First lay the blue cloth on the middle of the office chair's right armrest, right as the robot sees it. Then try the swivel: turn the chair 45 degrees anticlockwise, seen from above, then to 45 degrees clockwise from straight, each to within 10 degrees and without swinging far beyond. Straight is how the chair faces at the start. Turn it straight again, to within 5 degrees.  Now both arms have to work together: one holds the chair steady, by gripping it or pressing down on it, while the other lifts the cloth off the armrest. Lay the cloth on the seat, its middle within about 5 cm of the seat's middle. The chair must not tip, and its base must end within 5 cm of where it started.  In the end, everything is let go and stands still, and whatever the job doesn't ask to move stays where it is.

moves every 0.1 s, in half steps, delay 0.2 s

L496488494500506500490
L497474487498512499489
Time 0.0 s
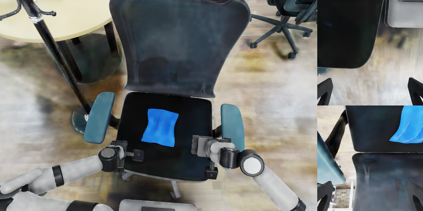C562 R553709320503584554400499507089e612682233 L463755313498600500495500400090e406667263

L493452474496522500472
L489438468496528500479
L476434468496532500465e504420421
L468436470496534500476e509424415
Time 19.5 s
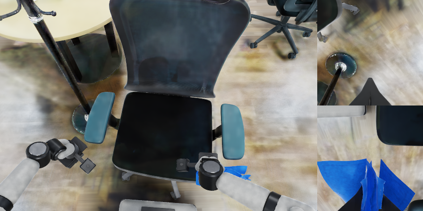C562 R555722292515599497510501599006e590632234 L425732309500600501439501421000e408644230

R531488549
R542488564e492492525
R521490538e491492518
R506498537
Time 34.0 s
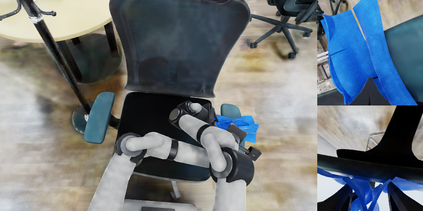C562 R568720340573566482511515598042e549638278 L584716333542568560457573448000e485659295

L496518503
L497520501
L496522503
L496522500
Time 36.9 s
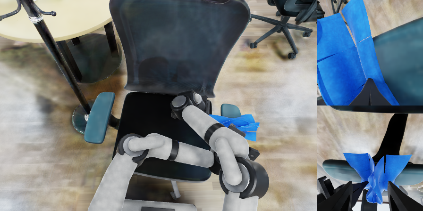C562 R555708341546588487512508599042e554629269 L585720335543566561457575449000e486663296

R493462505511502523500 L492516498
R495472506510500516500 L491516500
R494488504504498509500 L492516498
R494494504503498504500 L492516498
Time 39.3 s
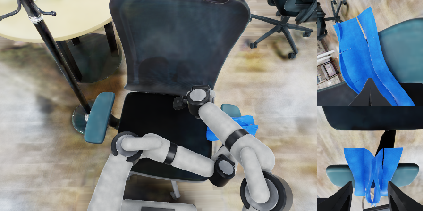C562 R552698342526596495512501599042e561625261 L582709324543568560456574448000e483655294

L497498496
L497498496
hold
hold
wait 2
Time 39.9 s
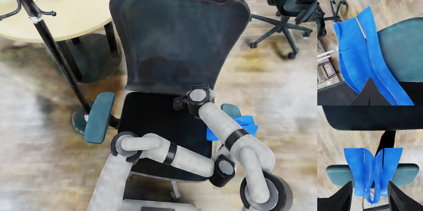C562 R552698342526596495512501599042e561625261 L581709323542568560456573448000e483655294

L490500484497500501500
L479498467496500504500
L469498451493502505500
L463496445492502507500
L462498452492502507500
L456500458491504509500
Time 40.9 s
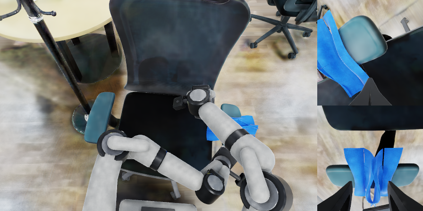C562 R552698342526596495512501599042e561625261 L567710305537579549448562441000e474650294

L443514503487504513500
L441524502486504515500
L433532500480506517500
L434526507483504516500
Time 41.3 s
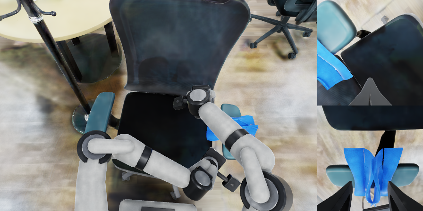C562 R552698342526596496512501599042e561625261 L555713302530588537440548435000e464643290

L433526509484504514500
L434528503481506515500
L434528503483504516500
R504502488501496503500 L437526500484506514500
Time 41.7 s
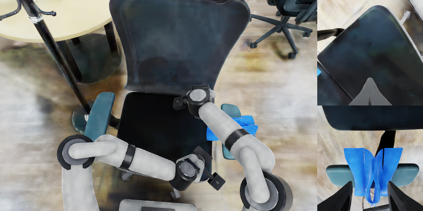C562 R552698342526596496512501599042e562625261 L542718301521595523433531432000e454639286

R508506475502492505500 L435528492481506515500
R513504470503494504500e514488467 L438528489481504515500
R521508459503492504495e521486454 L445526481484506514500
R521512445502486505495 L442528473483506516500
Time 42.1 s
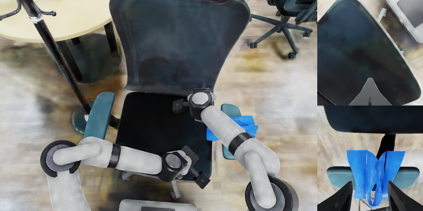C562 R552699339524597498508500600042e564624258 L529724300510599509428513431000e446637282

R523512440504486506492 L438530467481506515500
R531510437504488506490 L445528466482506513500
R527512433503484508490 L449528463484506514500e491490482
R527512433505484507495 L453526461485506513500e497488483
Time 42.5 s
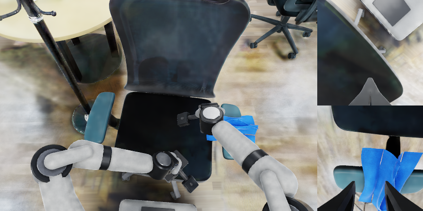C562 R555702329520598502498499600032e570622247 L517729294500600495426497433000e442637278

R522506460504492504500 L470514476491504509500
R520506461504490504492 L480510486493502505500
R522510446504484504495 L482512482493502505500
R529516429504484506500 L477516479493502505500
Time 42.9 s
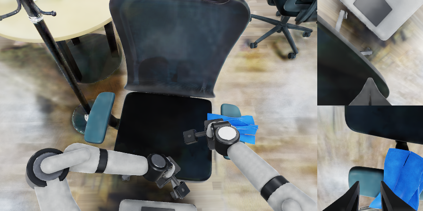C562 R558704317514599505488496599023e577623233 L510732288492599487424486436000e440635276

R522506462504492504500e537528445 L483510485494502504500
R515518470504490504495e539534454 L492506494
R517540457504484506495 L496504498e510488494
R522556444500484509492 L498504499e511486492
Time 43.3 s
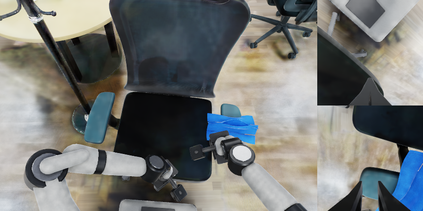C562 R561706308509599510478492597018e583627220 L507734285490598483424481437000e440635275

R516558472503488508494 L499504506
R507560499504488504500e529524510 L501504507
R505576498501490503500e530522529 L501504503
R504554493
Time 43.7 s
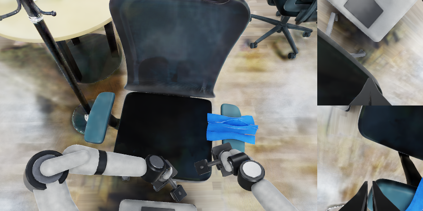C562 R564716301503599513468489594005e588633214 L507734285489598483424480438000e441634274

R520540510502498501496
R535542533507496499500 Le509488491
R538544528505496498500e519516534 Le511488492
R539528529504498497500e520518523
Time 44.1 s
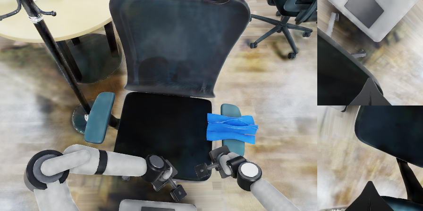C562 R566726303500599516464485592000e592636218 L507734285489598483424481438000e441634274

R547510539508500497500
R550506539509502496505
R558504549513504493500
R563504554511504492500
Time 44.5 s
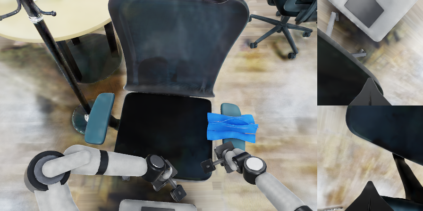C562 R572730310499598520462481590000e595638224 L507734285489598483424481438000e442633274

R555504546510504494500
R552504548510504494500 Le509490491
R550504556511502492500 Le509488491
R540504554509500491500
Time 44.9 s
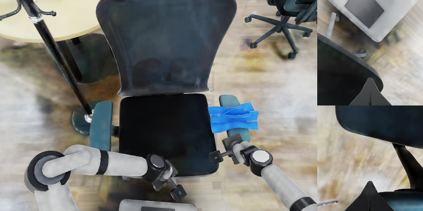C562 R581730320502596528463475589000e595638229 L507734285489598483424481438000e442632274

R539502556511500492500
R535504560510500494500e506514541
R532502556510500494500
R529504559511500492500
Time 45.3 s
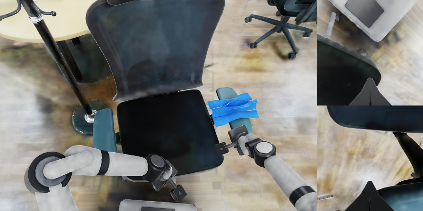C562 R588730331506594534463470588000e595639236 L507734285489598483424481438000e443631273

R527506563509500491500
R523504561509500491500
R519504561511500492500 Le508490493
R519504565511500492500 Le509490491
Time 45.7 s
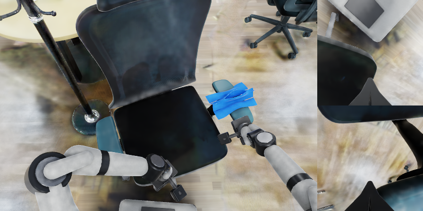C562 R594730343509591541462466586000e595642244 L507734285489598483424481438000e444631273

R518504563511500492500
R513502554509500491500
R511502546506500492500
R507502544506500492500
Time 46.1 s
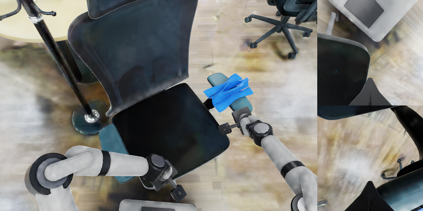C562 R596730354512588547460462583000e594645253 L507734285489598483424481438000e445630272

R506502537507500495500
R505500530506500496500
R506500519
R505500516
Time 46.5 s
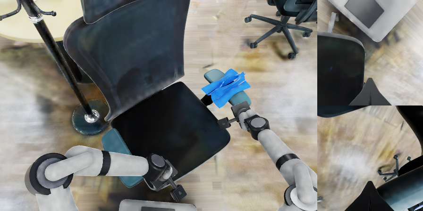C562 R597731362515586550459460582000e593647258 L507734285489598483424481438000e445630272

R505500516503500495500
R506500519503500495500 Le508492493
R505498516 Le508492493
R505498516504500496500
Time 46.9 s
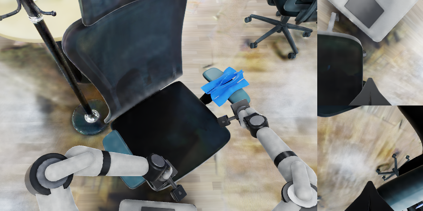C562 R598731364516585551458459581000e592648260 L507734285489598483424481438000e445630272

R505498516
R505498516
R504498511
R504498506
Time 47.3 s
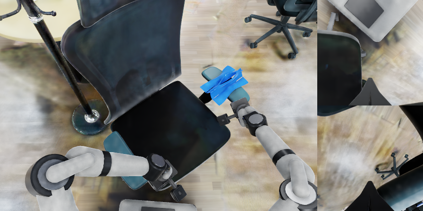C562 R598731366516584552458459581000e592649261 L507734285489598483424481438000e446629271

R504498504
R504498504
R504498504
R504498504
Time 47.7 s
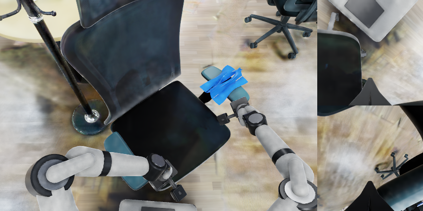C562 R598731367516584552458459581000e592649262 L507734285489598483424481438000e446629271

R503498504
R504498502
R504498502
R504498502
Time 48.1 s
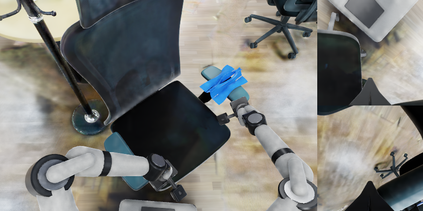C562 R598731367517584552457459580000e591649262 L507734285489598483424481438000e446629271

R504498502
hold
hold
hold
hold
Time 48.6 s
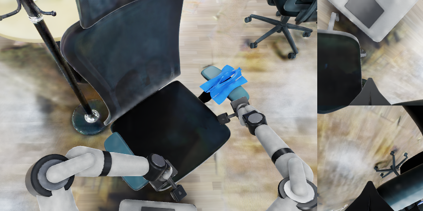C562 R598731368518583552458458580000e592649262 L507734285489598483424481438000e445629270

R496500482497500501500 L480500504503498499500
R492500462494502504500 L462500508504494497500
R490502439490502506500 L441498511506492496500
R495508421486502506500 L436498512507492495500
R499508430487502504500 L433500513505490498500
R493504434487502507500 L434500516504488500500
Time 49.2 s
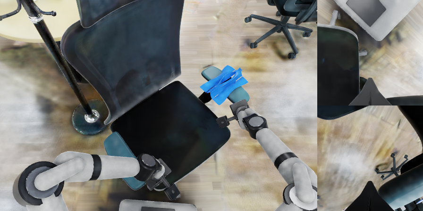C562 R596730361515585551458459581000e593647257 L500734287493599486425485435000e440628265

R486506426487502509500 L438500516505490498500
R487510419485502508500 L439498514508490497500
R484508420483502507500 L435500519507488499500
R475506420483500507500 L435502523507490499500
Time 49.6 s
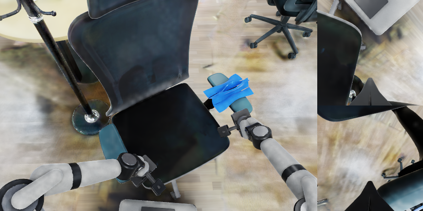C562 R595729349513588545461463584000e595643248 L488734290496599490430490429000e431628256

R471506423485500508500 L441500529508490497500
R470508422485500508500 L436500535510488498500
R465508422485500508500 L433500540512488499500e458526463
R463508426484500505500 L434500538511488501500e458530468
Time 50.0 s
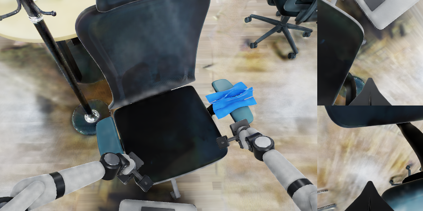C562 R590730335509592538462468587000e596640239 L477734294500600494434495425000e425630247

R462506429484500505500 L436500539509486500500
R459504430484500505500 L439500541509486500500
R459506430486502506500 L443498543511488501500
R455506433486502506500 L441500546511488501500e477522488
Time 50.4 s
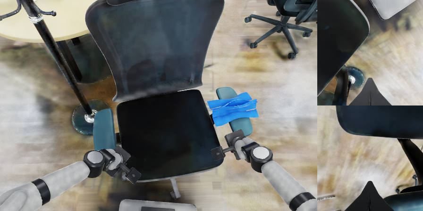C562 R583730322506595530462474589000e596639230 L466734302501600501439502420000e419634241

R452506436484500505500 L441500551513488502500e475524492
R450506439484500505500 L444502550511486501500
R447506440485500504500 L446502549511486501500
R444508438483500503500 L453498555513490500500
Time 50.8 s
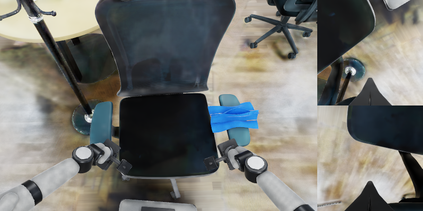C562 R574730311503597523462480590000e595639224 L456734310501600508445507417000e416637240

R442506442483498503500 L452498556513490500500
R442506446483498503500e504506496 L452498561513488500500
R437508448483498503500e504504504 L455496563515488501500
R439508452485498504500 L461496561514490503500
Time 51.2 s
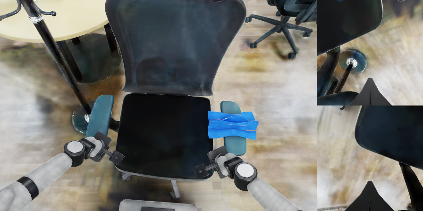C562 R563730302501599515462487592000e595638221 L447735320502599515452514414000e415639241

R437508453483498503500 L464496563514490503500
R429506453482496500500 L465496570515490501500e495514529
R428504460484494501500 L466494568515488501500e495516529
R428506460482496500500 L470494568517488502500
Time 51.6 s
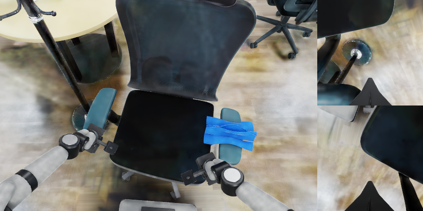C562 R551730295500600508462493592000e595638224 L441735330501597523458521412000e415640246

R428508461483496498500e470474565 L472498564515490501500
R427508463483494498500e463472569 L478496570515490501500
R430504474486494497500 L483494570515490501500
R428502479487496498500 L487496570516490499500
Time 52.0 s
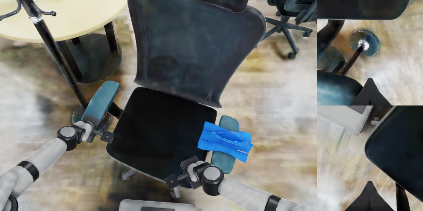C562 R537730289501600498460502592000e591634236 L435735343499595532464530412000e415642252

R428506478486494497500 L489494571516490499500
R429510476484494496500e444488577 L493492572516490499500
R428508484487496496500e436488575 L497494572516490499500
R432504488489494495500 L499492573519492498500
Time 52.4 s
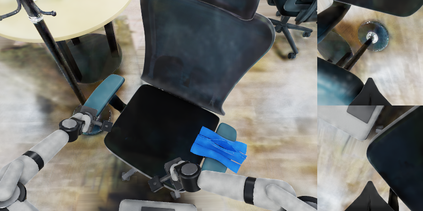C562 R523730286503600491458509590000e583632251 L431735355497591541470538412000e416645260

R435504492488494496500 L503492575519492498500
R438508489485496495500 L506496577517490497500
R447506489487496494500 L510494570517492497500
R466506483489496495500 L514494561517494497500
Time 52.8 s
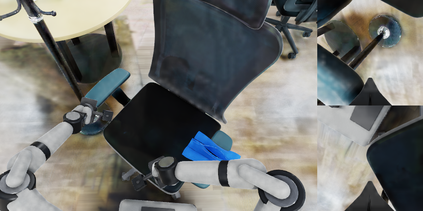C562 R509730287506599486456515589000e572631264 L430735369494586550476547415000e418649267

R481506484491498496500 L513498549513494497500
R486504488490500497500 L512492547513494497500
R488502487492500498500 L512492539510496498500
R491504487492500498500e485496504 L511494532508498497500
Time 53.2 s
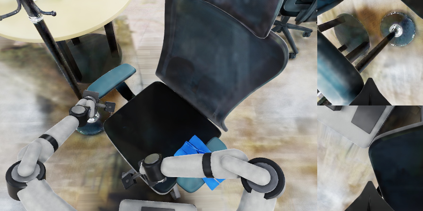C562 R502730288509598484454518587000e565632270 L431735380492581558481556419000e421653274

R496502487492500498500e487496500 L511492523505498498500
R501502489 L511492519505498498500
R503504486 L511494519e498514508
R503504486 L509490522507498499500
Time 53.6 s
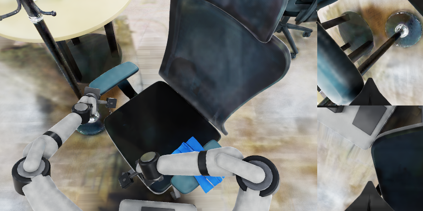C562 R500730288509598482455520587000e562632272 L431735384492579560483558421000e422656277

R503504486 L509492518507500499500
R503504486 L507498513
R504504488 L509492518504500500500
R501502494 L508490520504498500500
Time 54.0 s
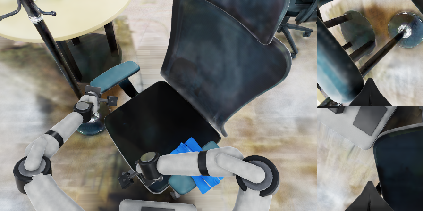C562 R500730287509598481455521587000e562632272 L432735386492578562485560422000e422657278

R502500496 L508490515
L506490510
L505492507
L505492507
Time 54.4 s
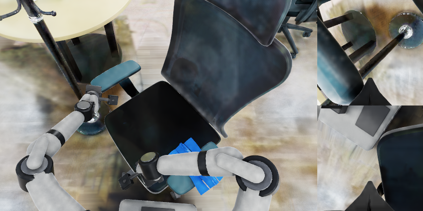C562 R500730286509598480455522586000e562632272 L432735388492578562485561422000e423658279

L504494506
L503494504
L504494502
L504494502
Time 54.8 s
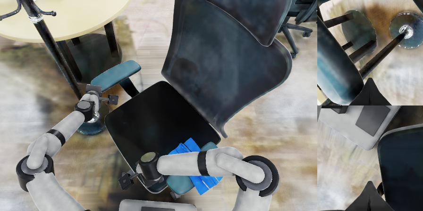C562 R500730286509597480455522586000e563632271 L432735388491578563486561422000e422658279

L503496504
L503496504
L503496504
L504496502
L502496501
R519502498504500502500 L504480493
R538502496505502503500 L504466487
R558500500511502505500 L504446475
R565496508516502508500 L498434468
R561498508513504506500 L495438470
R563498512513506504500 L486466453493498501500
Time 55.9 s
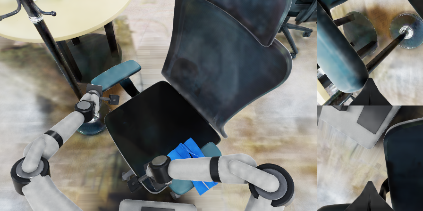C562 R509731284507598482455520587000e570631265 L436728386493577564484562423000e421654276

R574500513514506503500e538486420 L485494432484498501500
R572500514513508502500e530486423 L485498436482498500500
R568498516513506502500 L488498445478500500500
R568498521514504503500 L489504441472504502500
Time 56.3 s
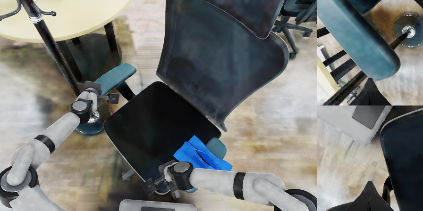C562 R521731284503599488456512589000e579629251 L437716379494577564483562423000e419647268

R564498519513504502500 L493518443470504501500
R568498521512506499500 L492522440470504501500
R572498525512504499500 L495524435469506500500
R570498526512506499500 L493524438471504499500
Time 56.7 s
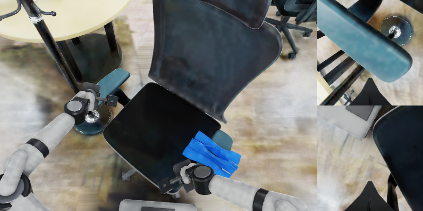C562 R533731286500600495458504591000e585629237 L438712372495585553479551416000e419643263

R573498532513506497500 L493522438471504499500
R574498535513504497500 L496524433469506500500
R569498532513506497500 L496522437470504501500
R569498537513506497500 L493522443473504500500
